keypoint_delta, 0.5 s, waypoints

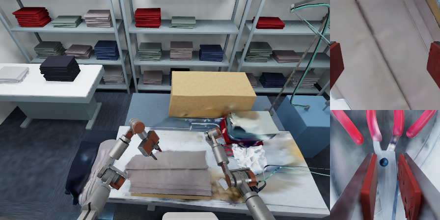R 429 1263 731, 49 87 10, 21 -1 -98, 15. L -60 1067 599, 45 86 -23, -44 0 -90, 62. Camera 1291, -1 72 69, 100 1 0

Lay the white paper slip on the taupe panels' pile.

R495487495496500513502501491 L503501498502500504497501496
